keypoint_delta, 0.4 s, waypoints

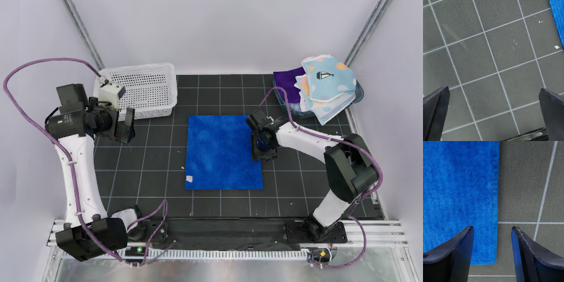R 181 891 442, 2 96 29, 100 -3 1, 39. L -292 667 435, 22 73 64, 94 0 -33, 86. Camera 949, -1 86 50, 100 1 0

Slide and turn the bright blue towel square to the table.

R509391490486498505509498504 L500500500504500499496500502
